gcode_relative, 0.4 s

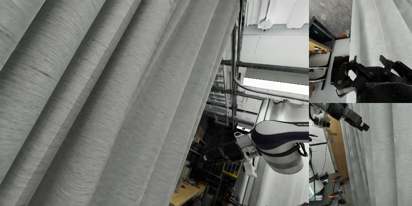R 433 -270 462, 73 -3 -68, 4 100 0, 88. Camera 200 439 474, 66 -72 20, -73 -55 41

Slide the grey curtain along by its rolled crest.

G91 G1 X28.5 Y-39.9 Z19.8 A0.0 B-4.6 C0.2 S87.8
